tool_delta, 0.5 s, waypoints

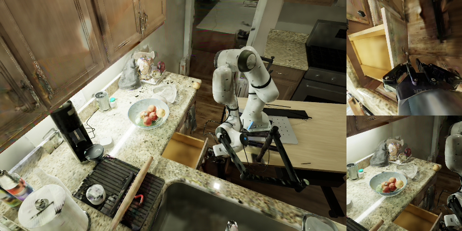R 247 1117 708, -38 90 22, 78 44 -44, 25. Camera 1027, 0 70 71, 100 0 0

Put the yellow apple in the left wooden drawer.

R651314421499526566499
